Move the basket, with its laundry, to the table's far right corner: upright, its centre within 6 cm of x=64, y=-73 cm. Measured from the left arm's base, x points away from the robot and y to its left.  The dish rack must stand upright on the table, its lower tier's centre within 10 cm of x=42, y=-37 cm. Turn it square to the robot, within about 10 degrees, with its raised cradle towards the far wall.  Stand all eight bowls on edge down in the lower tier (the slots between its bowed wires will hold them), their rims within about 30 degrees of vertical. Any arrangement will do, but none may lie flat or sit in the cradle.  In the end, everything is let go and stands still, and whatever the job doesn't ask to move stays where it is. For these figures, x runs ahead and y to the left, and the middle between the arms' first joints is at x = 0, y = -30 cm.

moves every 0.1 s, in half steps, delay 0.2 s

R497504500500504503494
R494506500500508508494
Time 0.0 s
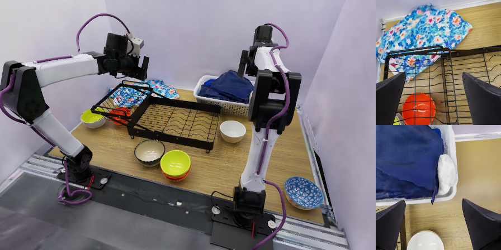C540 R570602452526557578595501467085 L439600462523540589593517468085

R487514499501516520482
R482522500502526528485
R474530499501534535475
R470536500501538538484
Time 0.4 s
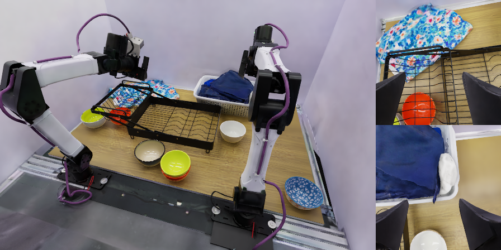C540 R569602452527558577593505464072 L439600462523540589593517468085

R470540497501542541475
R473540497501544544485
R476538497501544544486
R476536497501544544495
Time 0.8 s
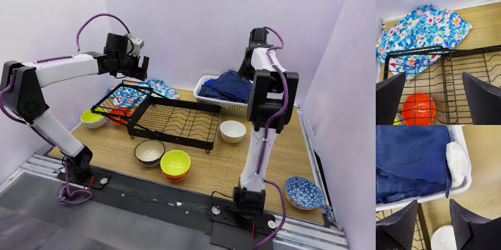C540 R564606452527562574585521451043 L439600462523540589593517468085

R474538499500544543500
R473538497500546543500
R473540497500546543500
R471538496500546543500
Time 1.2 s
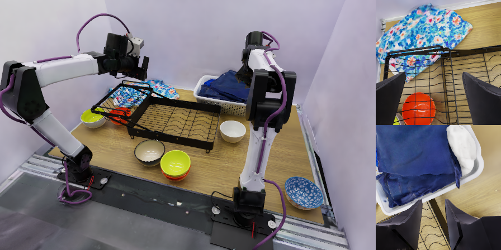C540 R560610452528567569568537437034 L439600462523540589593517468085

R473538494501546541500
R474538496501546541500
R473540497501544541500
R473538497500544543500
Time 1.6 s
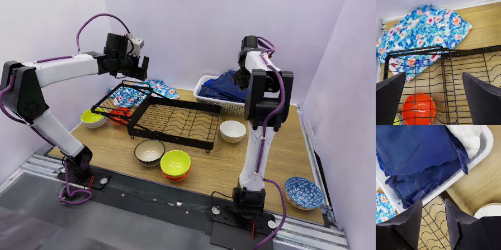C540 R556614451526572564546549426034 L439600462523540589593517468085

R473536497500544543500
R470538497500544543500
R467540498500542543500
R464540498500542545500
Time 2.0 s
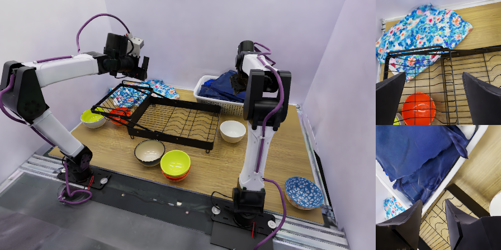C540 R552619451525576560521556420034 L439600462523540589593517468085

R467542500501540544500
R469544505500540543500
R478534507500530533500
R484528515503520521500
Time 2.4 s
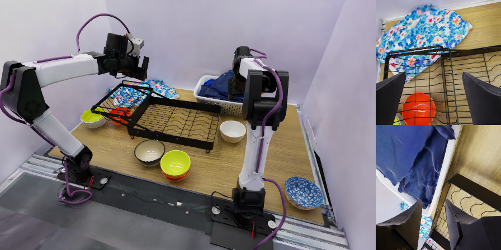C540 R548624451520581555494558418034 L439600462523540589593517468085

R491524516504514514500
R495522517503510508500
R495522517502506507500
R497520516500504506500
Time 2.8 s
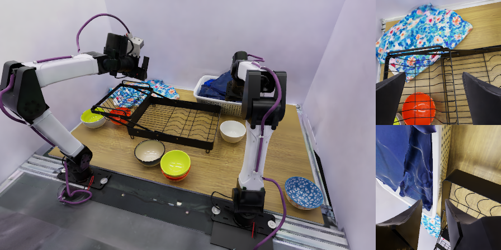C540 R546628452518583553480556420034 L439600462523540589593517468085

R497518516
R498516514
R501514517
R501508514
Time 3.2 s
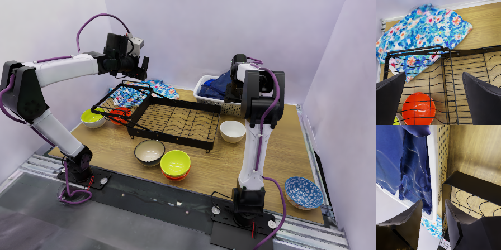C540 R546631453517584552477555420034 L439600462523540589593517468085

R501502511
R499498510
R500498508
R500498508
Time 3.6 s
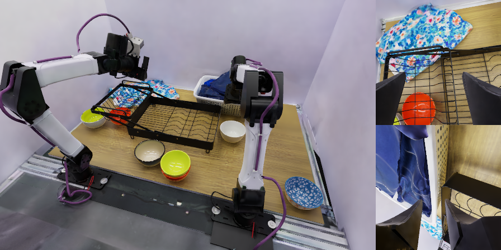C540 R546633454516584552477555420034 L439600462523540589593517468085

R500498508
R502498507
R500496506
R500494506
R502492504
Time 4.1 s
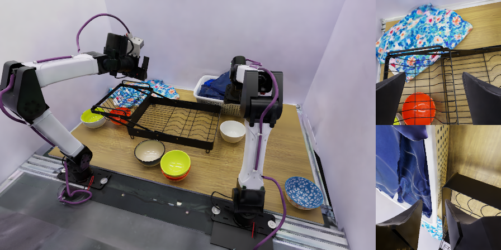C540 R546634454516584552476555420034 L439600462523540589593517468085

R502492504
R500494503
R499492504
R500494503
R500494503
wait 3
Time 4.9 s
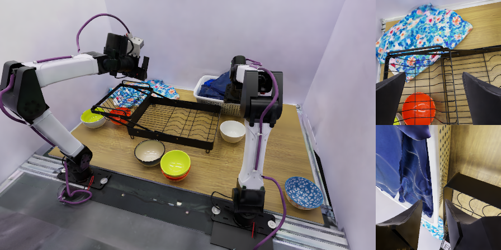C540 R546633455516583553476556420034 L439600462523540589593517468085

R502510504
R502524510503500500500
R504534517
R504542517
R505548512
R503546505
R503546503
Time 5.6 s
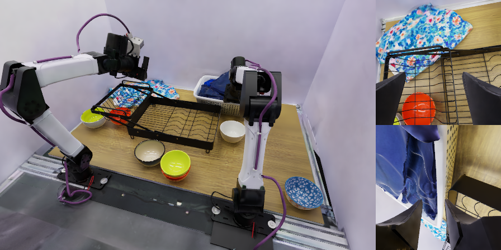C540 R546634458516581556476558422034 L439600462523540589593517468085

R503546497493500499500
R503550500493500499500
R504554504493500499500
R506558505493500499500
R506560505493500499500
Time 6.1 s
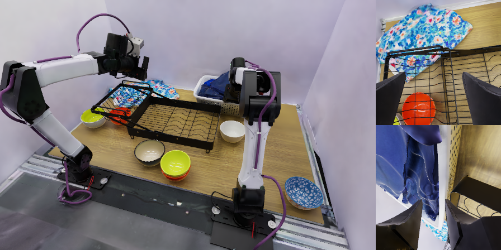C540 R546635460516581557476559423034 L439600462523540589593517468085

R507558501490500499500
R508558497489502498500
R508556494489502498500
R508556494489502498500
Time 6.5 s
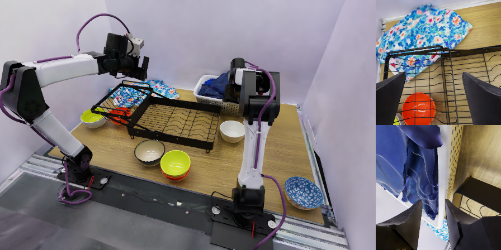C540 R546635461515580559476560424034 L439600462523540589593517468085

R508556494489502498500
R508556494489502498500
R508556494489502498500
R508556494489502498500
R508556494489502498465
R508556494489502498465
R510552498491502498473
R513536512
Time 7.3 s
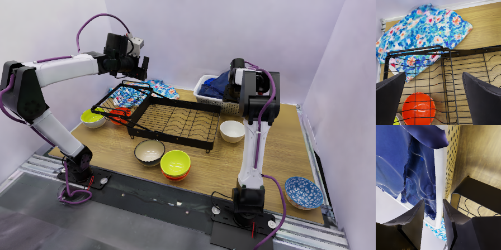C540 R545637460514582556477558422015 L439600462523540589593517468085

R513536512
R513536512
R523534504
R533532500
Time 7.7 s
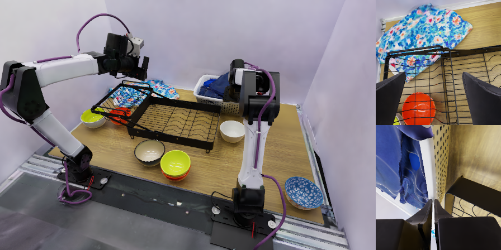C540 R545638459514583554477556421004 L439600462523540589593517468085

R559528485
R582524471
R582524471500506494497
R607524461497508489497
R628524453494512486497
R621524455494514486498
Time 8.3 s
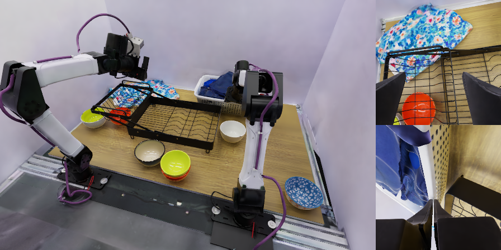C540 R547637458508582557477557421003 L439600462523540589593517468085

R639524450491518484499
R654524447490520481499
R643524454492522479500
R625524459493520478500
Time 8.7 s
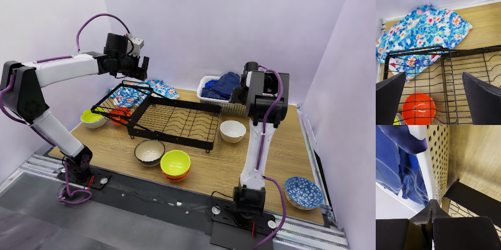C540 R553637455503581558478557421000 L439600462523540589593517468085

R615524458493516478500
R622524453492514479500
R618524452492514479500
R627524447492514482500
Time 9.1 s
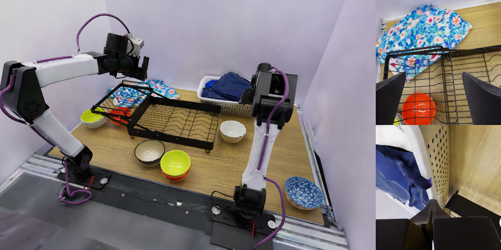C540 R565637453505581558476558422000 L439600462523540589593517468085

R612526447489508485500
R570524458492500491500
R559524461491496495500
R551524467493494496500
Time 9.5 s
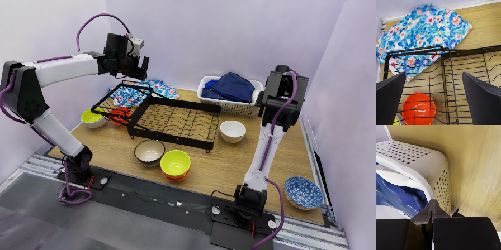C540 R584637447516581557473559424000 L439600462523540589593517468085

R548524470493492499500
R547522472494494500500
R537514479496494499500
R526510483496492499500
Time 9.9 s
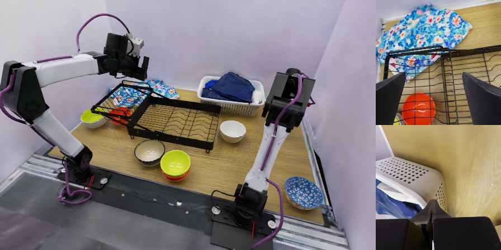C540 R593640444518582555473558423000 L439600462523540589593517468085

R518510486497492500500
R515510486497492500500
R512512484496494502500
R513512485496494502500
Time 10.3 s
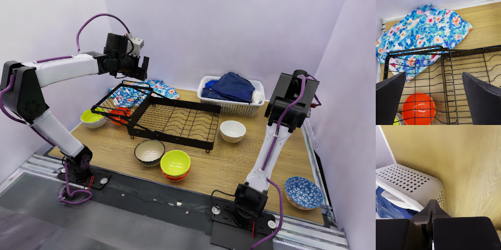C540 R598640442518581555474558423000 L439600462523540589593517468085

R515510486497494500500
R515510486497494500500
R509510487496496502500
R504508490
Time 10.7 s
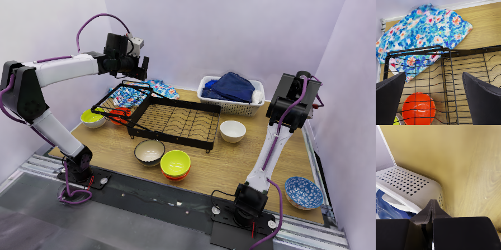C540 R600641441518581555474558423000 L439600462523540589593517468085

R500508492
R498508490497494500500
R497508489497494500500
R498508490
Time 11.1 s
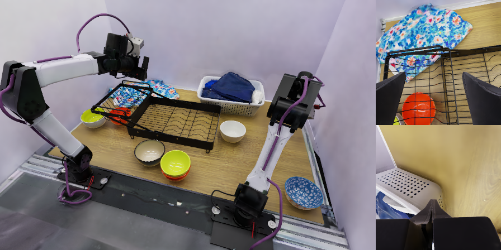C540 R601641441518581555474558423000 L439600462523540589593517468085

R498508490
R498508493
R497506495
R497506497
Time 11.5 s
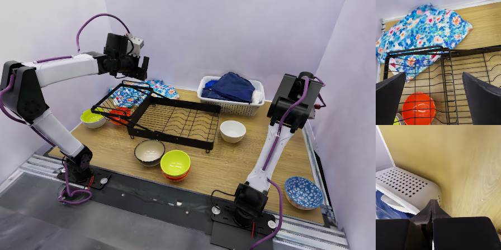C540 R602642440517582555476558422000 L439600462523540589593517468085

R497506497
R497504497
R497504497
R497504497
R497504497
R497504497
R499504499
hold
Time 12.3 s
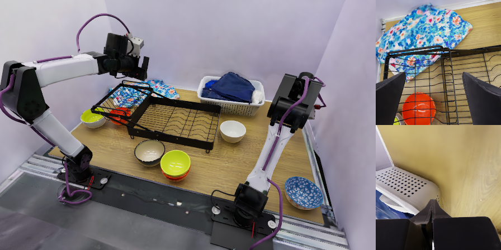C540 R601642440516582555477557421000 L439600462523540589593517468085

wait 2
R500498500500502500530
R500498500500502500530
R500498500500502500526
hold
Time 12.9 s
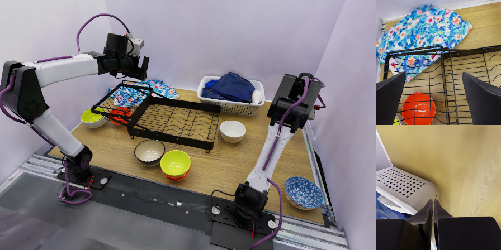C540 R601642440516582555476557421015 L439600462523540589593517468085

hold
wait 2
R497488495 L504502493497504500494
R495478488 L509506484494508500494
R490456469 L516512464487518502476
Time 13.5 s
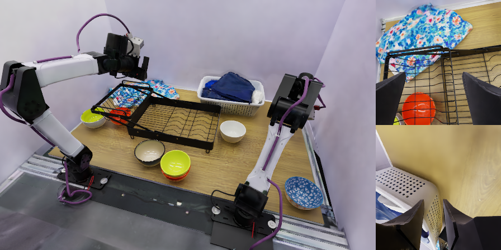C540 R601643440516582555476557421029 L439600462523540589593517468085

R486430453499498499500 L524516446482526505480
R489422455 L523512448483526504485
R492422440495496493500 L526510435482530502478
R490442424485490490500 L526510426480534504479
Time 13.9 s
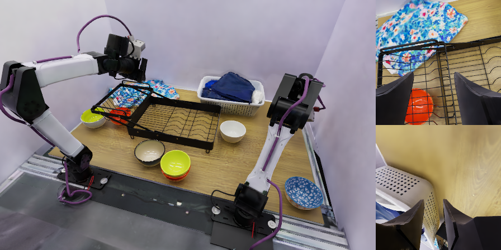C540 R599641436515584552475554420029 L441604458528546584591516461061

R489466426482488490500 L523506432483532504485
R484482413474484490505 L525514423480534504500
R485492403468482488505 L522522421479534503500
R488496409468482488500 L520522424479532503500
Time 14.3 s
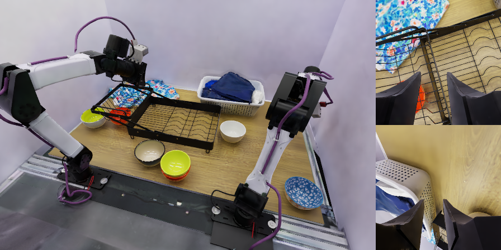C540 R598633428515586549478551417029 L445607450538554575584512448039

R487496403468480488500 L518530417477534501500
R489494399467478486500 L516540410476536503500
R489494404468478488500 L513544413476534503500
R489492401467478489500 L513546410476534503500
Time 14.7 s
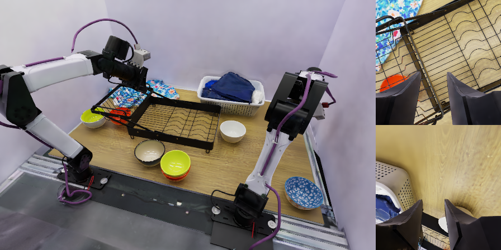C540 R595634417515591538485540410033 L448610440548561563576506436039

R486492402467476492500 L513546410475534501500
R487496403467476492500 L512546411475534501500
R486496402466476493500 L510548407475534501500
R486496402467476495500 L507550407474534499500
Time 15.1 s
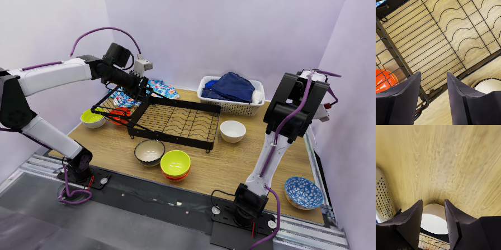C540 R593635405515595526495527404033 L450617429555568548566499425039

R486494402467476495500 L507552405474534499500
R486494396466474496500 L506554406476532497500
R485494393463472496500 L507556407476532497500
R486492402466472496500 L505550416479528497500
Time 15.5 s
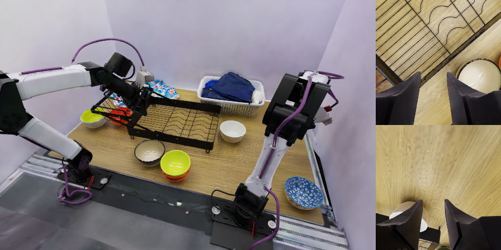C540 R591636393514598514504513401033 L451625417560574531556489418039

R486494396463470499500 L508550434484522497500
R485494390462470501500 L510552450490516494500
R487494403467474500500 L509542465495512493500
R486492399465472503500 L513528479498508493500
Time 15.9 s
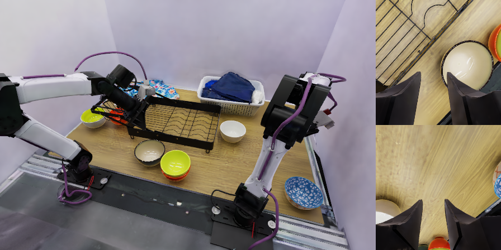C540 R589636381513599501516499401033 L451635405562577516547480414039

R484492397463470505500 L516512491502506491500
R486492410469474505500 L517504496504504490500
R486498410471474506500 L511502497501504493500
R490500418473476506500 L508498497501502493500
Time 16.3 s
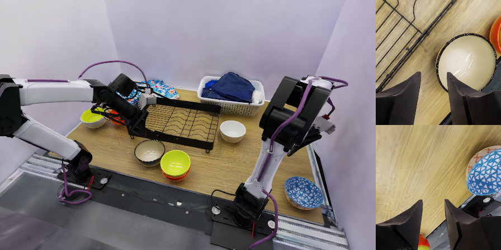C540 R587637369512599489527486405033 L451641402562577512544478413039

R493500424475478504500 L510492498501502493500
R496506438479482503500 L508494497500502494500
R500510452486486501500 L507494495
R502512462489490501500 L505496494
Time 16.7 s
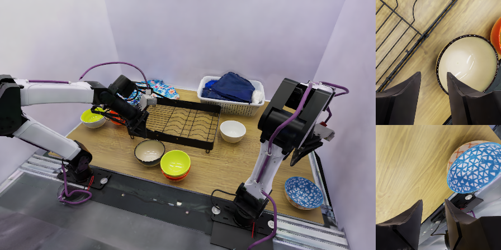C540 R586639360510597480536477409033 L452641402563577512543479412039

R507510471493492499500 L504496496
R510508480496494496500 L501498496
R509502484496494496500
R508504485496494496500
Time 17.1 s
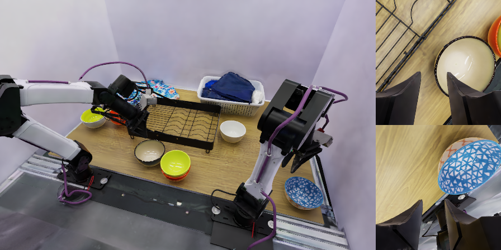C540 R585642355509597475539474412033 L453641402564576512542478412039

R508504485497496497500
R508508483
R506504484
R506498487
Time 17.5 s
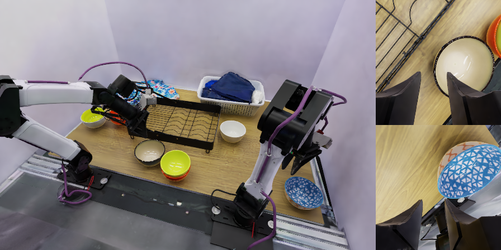C540 R585644355509596475540473412033 L453641402565575511542477412039

R505494488
R504492490
R502492489
R502492489
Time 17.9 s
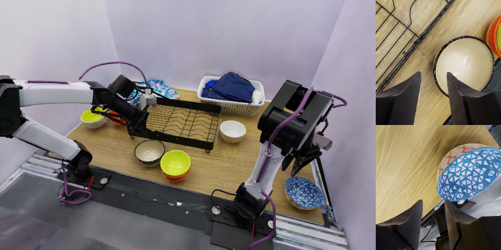C540 R586645354510596475540474412033 L453641402565575511542477412039

R502492489
R501492490
R501494493
R498498496
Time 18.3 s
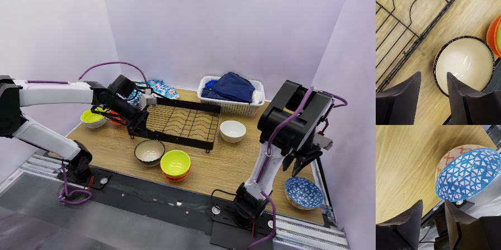C540 R586645354511596475540473413033 L453641402565575511542477412039

hold
hold
hold
hold
hold
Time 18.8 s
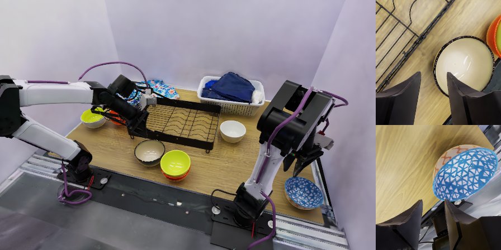C540 R586645353511596475541472413033 L453641402565575511542477412039

hold
R500508497
R500516494497500500500
R504534490
R509544490
R514544494
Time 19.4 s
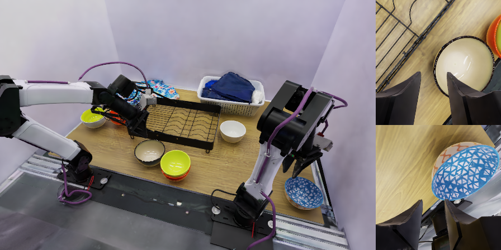C540 R585646352510596473541471413033 L453641402565575511542477412039

R517542499
R519536503
R516536503
R516534503
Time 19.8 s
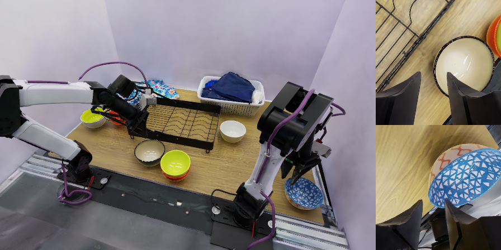C540 R585650349509596472541471413033 L453641402565575511542477412039

R514532502
R513526504
R511528502
R511528502
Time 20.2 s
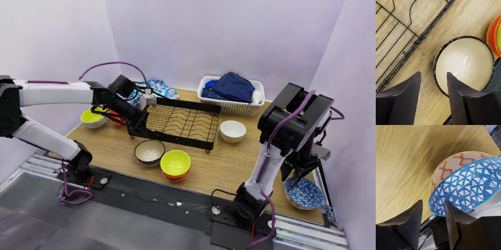C540 R586654349510596473541471413033 L453641402565575511542477412039

R510528501
R509522502
R509518502
R507514504
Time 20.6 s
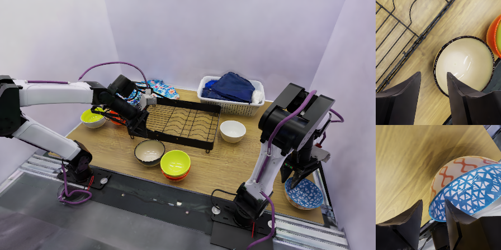C540 R586656348511596473541471413033 L453641402565575511542477412039

R507514504
R506514503
R506512503
R504508501
